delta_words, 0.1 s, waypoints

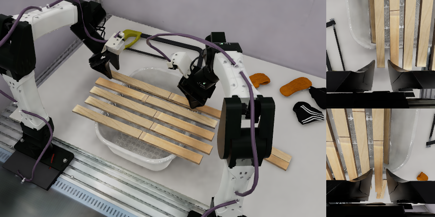R 101 744 638, -44 86 27, 44 -6 90, 38. L -167 745 769, 62 74 -26, -46 7 -89, 41. Camera 904, 0 78 63, 100 0 0

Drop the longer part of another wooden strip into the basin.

R down 9 tipnear 2 close 1 L right 1 down 9 away 1 tipnear 2 tipleft 1 close 1
